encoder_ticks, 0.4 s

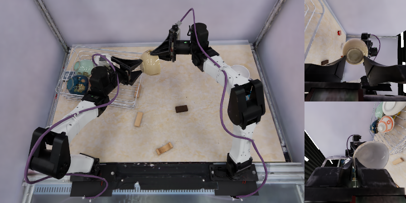R joints 21 114 97 9 -62 81, 414 29 319, 12 99 -6, -1 -6 -100, 7. L joints -18 77 46 25 17 -86, 383 96 273, 81 -57 -11, 8 -9 99, 59. Camera -162 16 957, 48 3 -88, 0 -100 -3
2293,3347,3147,2148,1348,2972,7,1840,2919,2568,2328,2239,1067,59

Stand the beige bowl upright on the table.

2295,3345,3163,2138,1368,2972,0,1840,2918,2566,2338,2238,1067,72
